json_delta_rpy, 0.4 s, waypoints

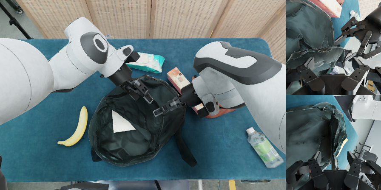R 370 -56 180, -30 72 -62, -44 47 76, 60. L 402 14 203, -39 -63 -67, -34 -57 74, 85. Camera 165 -9 841, 37 4 -93, 9 -100 0

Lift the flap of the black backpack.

{"right": {"position": {"x": 0.2, "y": -0.6, "z": -10.5}, "rotation": {"roll": -0.1, "pitch": -1.5, "yaw": 0.5}, "grip": 0.09}}
